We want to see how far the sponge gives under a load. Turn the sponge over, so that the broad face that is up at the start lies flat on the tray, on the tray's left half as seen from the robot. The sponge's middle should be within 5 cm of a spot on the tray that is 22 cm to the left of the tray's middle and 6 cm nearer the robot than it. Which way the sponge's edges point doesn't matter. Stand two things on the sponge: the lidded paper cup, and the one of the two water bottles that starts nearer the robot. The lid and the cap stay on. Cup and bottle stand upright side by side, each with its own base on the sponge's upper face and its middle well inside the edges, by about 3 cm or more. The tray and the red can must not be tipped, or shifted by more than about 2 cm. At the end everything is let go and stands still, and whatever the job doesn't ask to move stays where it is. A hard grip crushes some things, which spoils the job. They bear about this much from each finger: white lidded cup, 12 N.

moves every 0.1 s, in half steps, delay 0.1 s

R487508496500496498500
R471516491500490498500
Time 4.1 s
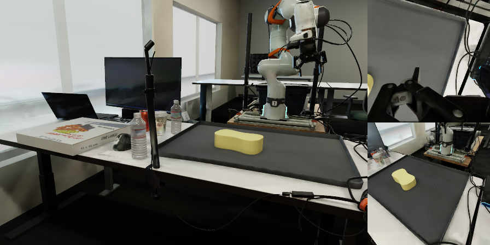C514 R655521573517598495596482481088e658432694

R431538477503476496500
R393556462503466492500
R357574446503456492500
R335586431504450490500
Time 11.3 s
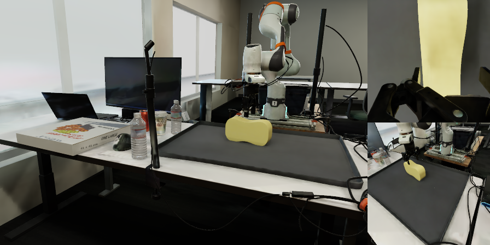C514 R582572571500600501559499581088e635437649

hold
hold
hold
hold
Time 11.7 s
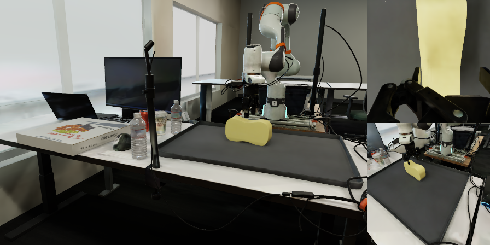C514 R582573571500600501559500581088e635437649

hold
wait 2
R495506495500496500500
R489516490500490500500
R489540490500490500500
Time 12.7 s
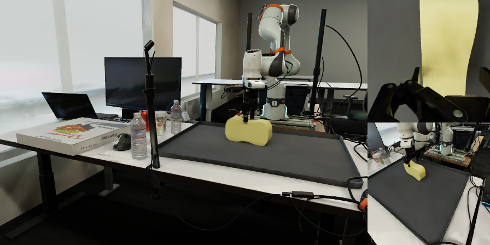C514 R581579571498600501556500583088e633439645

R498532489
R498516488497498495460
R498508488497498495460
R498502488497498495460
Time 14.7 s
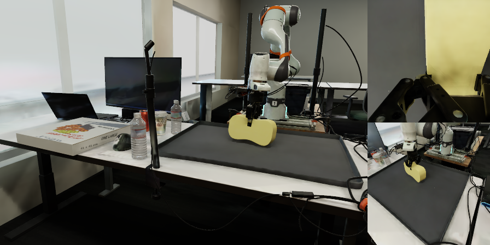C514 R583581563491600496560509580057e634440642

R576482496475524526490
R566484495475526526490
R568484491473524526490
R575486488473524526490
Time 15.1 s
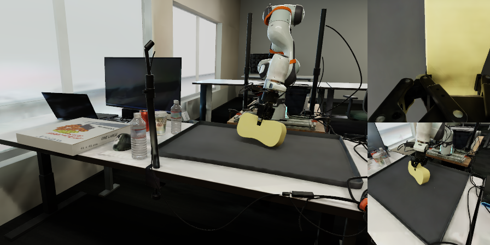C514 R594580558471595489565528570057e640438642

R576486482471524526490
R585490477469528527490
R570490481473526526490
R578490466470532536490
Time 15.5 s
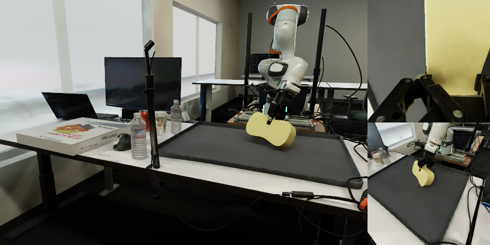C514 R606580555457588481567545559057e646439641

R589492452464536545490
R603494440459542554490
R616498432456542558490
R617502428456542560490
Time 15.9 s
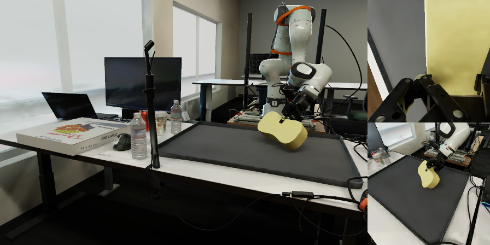C514 R619579549435574480564567538057e656441636

R595514437461536550490
R570526445467530541490
R531538460477520529490
R503542472485514518490
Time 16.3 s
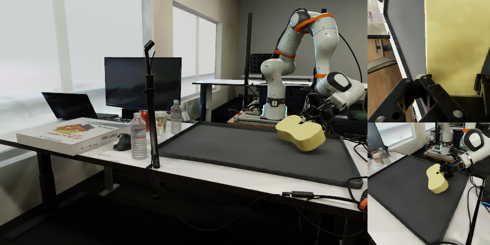C514 R637582542417553481550585517057e672451626

R486530484490508509490
R484514489491506505490
R487498494493504503531
R491494494494502501531
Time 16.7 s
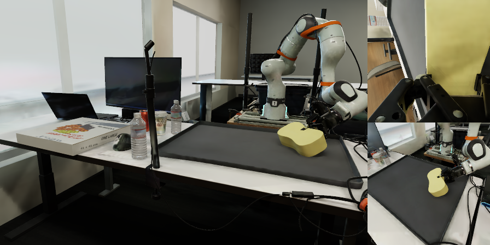C514 R637588540414548483546588512057e677459620

R490494496494502501531
R492492497496502501524
R492490499494502501515
R494490499494502501505
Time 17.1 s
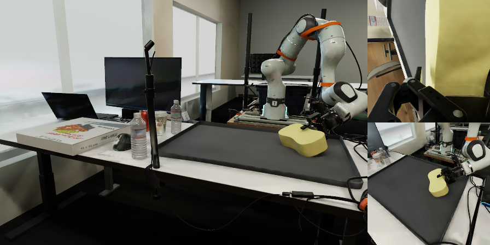C514 R637589539414547483546588512086e677460619

R494490499
R494490499
R496490499
R498490500
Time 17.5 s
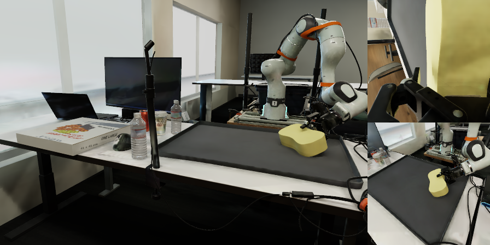C514 R636588539413547483546588509088e677460619

R502492500
R502492500
R502492500
R502492502
R500494502
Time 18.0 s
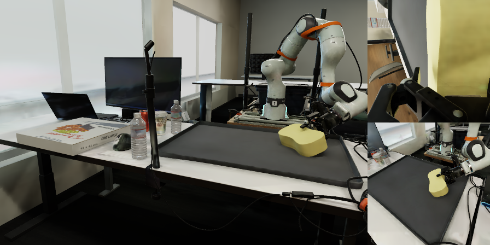C514 R636588539413547483546588509088e678460619

R499496504
R497498506
R497500506
R499502506
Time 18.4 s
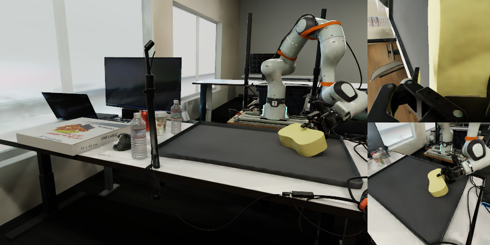C514 R636587538413546482545589509088e678460619

R499502506
hold
hold
hold
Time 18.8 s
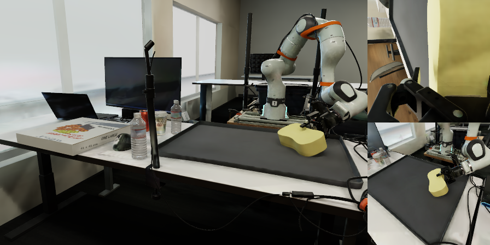C514 R636587539413546483545589509088e678459620

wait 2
R516504501
R532506505
R553510509
R570512516
R566488517
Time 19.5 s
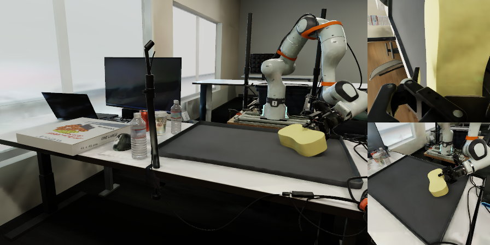C514 R640587540414546481545589509088e679459620

R557462513
R534408505
R516362503
R469348515518506489500
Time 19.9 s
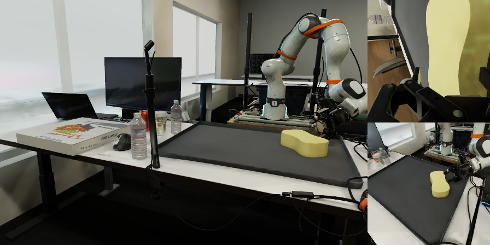C514 R648581541413544480544590508088e680456624

R429352535532508477500
R377394559548510465500
R340432571558512457500
R327464577561510449500
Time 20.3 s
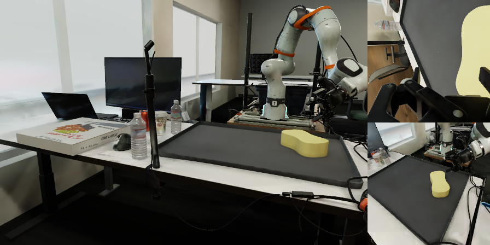C514 R638560544415552491550585518088e669444635

R328484573562510445500
R335488566562508445500
R342488559560508445500
R346488548558506445500
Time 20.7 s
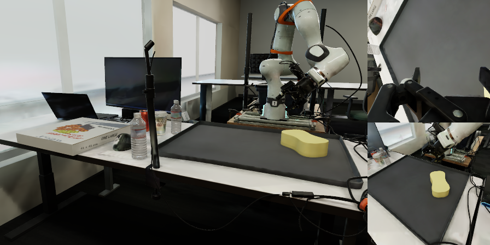C514 R609555557430569518570562536088e655438642

R344484539557506447500
R338484536561508449500
R333488531563508451500
R330500525556508456500
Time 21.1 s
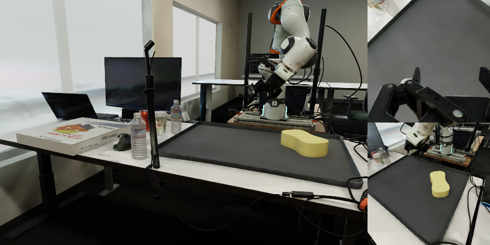C514 R584550569451576542584529546088e647439641

R326510520551506462500
R323518518535504473500
R321520517521502483500
R321522519510500489500
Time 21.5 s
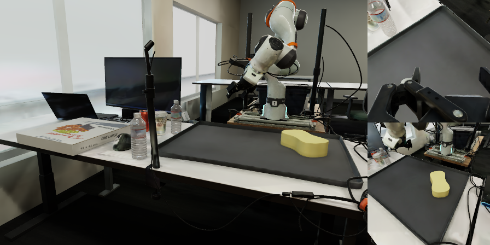C514 R558548578465571560589505546088e638446630

R322520524505500493500
R316522523
R310526522
R306530521
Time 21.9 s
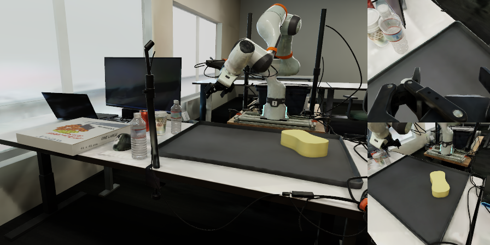C514 R536549586468570564590500544088e630452625

R306532521498494498500
R326534512498494498500
R345534505496494497500
R384534491496494497500
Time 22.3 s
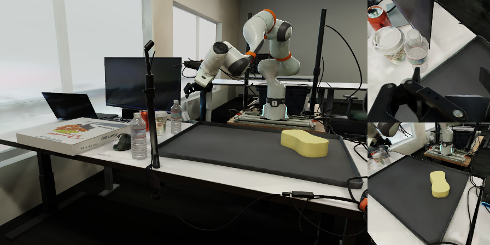C514 R508550596468569565590500544088e618460623

R414532480496494499500
R446528471496494499500
R465526466496494497500
R477524468496494497500
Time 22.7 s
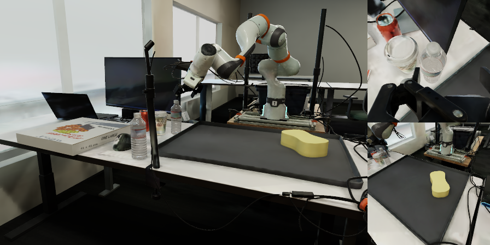C514 R498551598468569565590500544088e611466622

R481522470496496497500
R482522475496496497500
R483522477497496495500
R483520481
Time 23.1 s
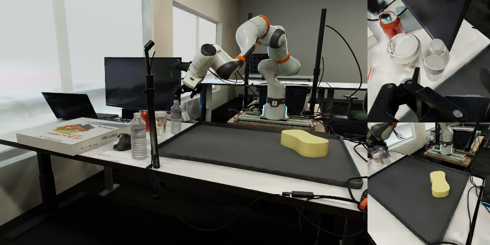C514 R497552597467569564589500545088e611468621

R484514487
R489506492
R495500495
R498496498
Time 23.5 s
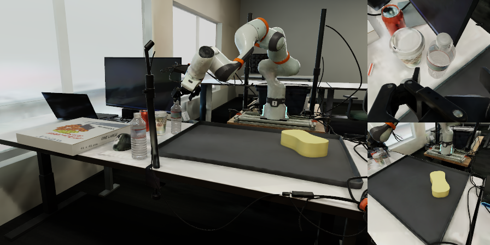C514 R495555595468570563589499546088e609471620

R502494498
R504496501
R504498503
R506500503
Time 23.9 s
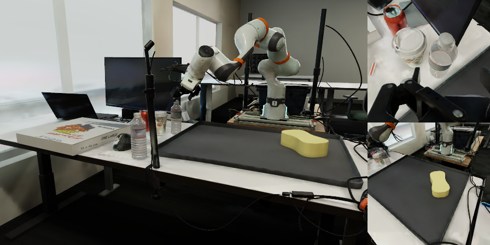C514 R494554594467570563588500547088e609471620

R506500503
R506500503
R506500503
R506500503
R506500503
R506500503
R506500503
R506498503
R504498503
R504498501
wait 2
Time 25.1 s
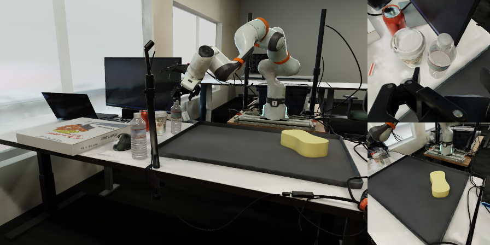C514 R495554595468570563589499546088e609471620

hold
hold
hold
hold
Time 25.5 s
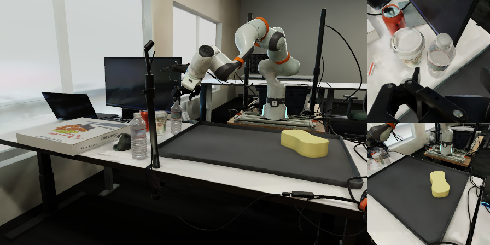C514 R495554595468570563589499546088e609471620

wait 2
R490510509498504502500
R485520520498508502500
R474538534500514502500
R466552545500518502500
R462558546500516502500
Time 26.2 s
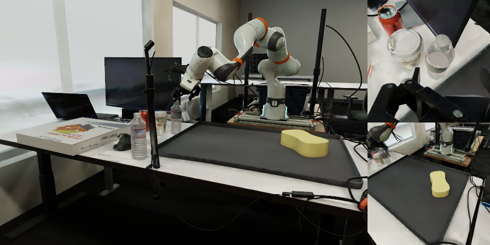C514 R495555596469571563590499544088e609471620

R461560542500510502500
R462558534
R467554531
R473550528
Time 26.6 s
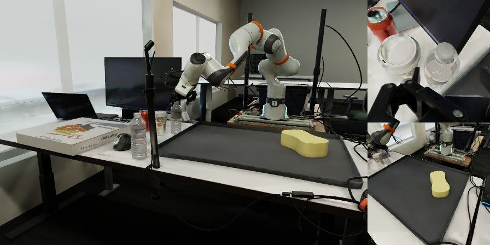C514 R491562604473571565592499539088e605474621

R475548528
R480538523
R481530517
R484520510
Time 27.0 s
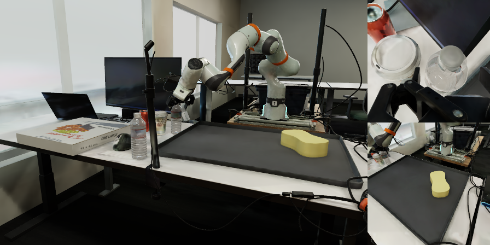C514 R489569609473572565592499539088e603476622

R487512504
R488510502502502502460
R488510502502502502460
R488510502502502502460
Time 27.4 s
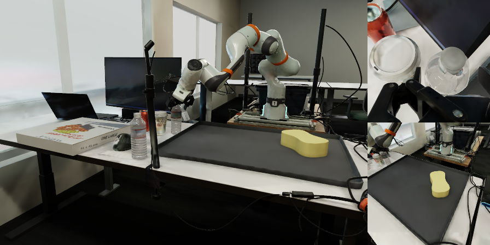C514 R488570610473572564592499539081e602476622

R488510502502502502460
R488508500502500502460
R488508500502500502460
R490508498502500502460
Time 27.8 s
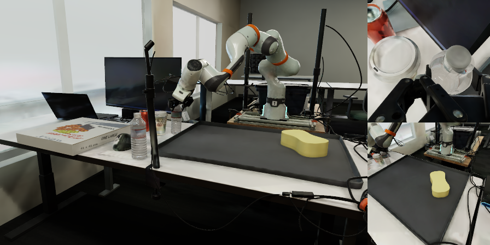C514 R488570610474572565592499539058e602476622

R490508498502500502460
R492508499
R494508499
R496508499
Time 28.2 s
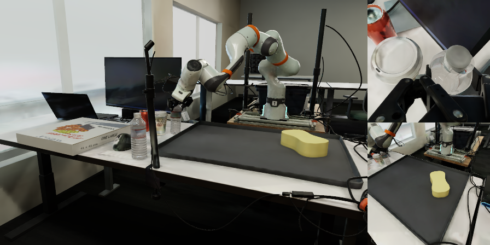C514 R487570610473571565592500539058e602477622

R498508500
R498508500
R498508500
R498508500
R498508500
R498508500
R498508500
R498508500
R498508500
R498490498
R497474493
R497438491
R498404489
R512370488
R529346484
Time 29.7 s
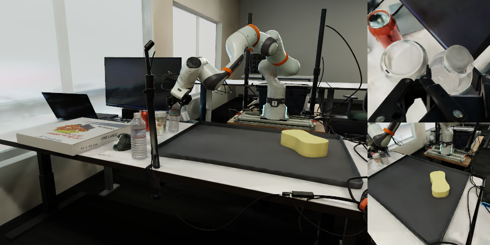C514 R485565608471571564592502538058e602476622

R583364463505500495490
R631392442505498495490
R672428425505498495490
R700456419507498495490
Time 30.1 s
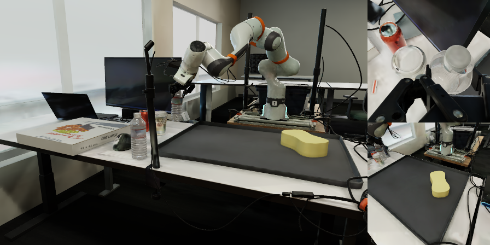C514 R492549601472572564592503538058e608469623

R711470425507492495490
R710474433507484497490
R704474440505464497490
R704474444503448496490
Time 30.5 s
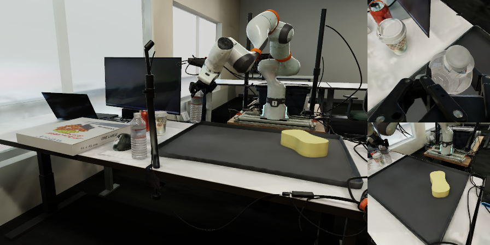C514 R519547583468571563590502543058e621461621

R702476444501438496490
R702482444499432496490
R699484445499430496490
R695488447498428498490
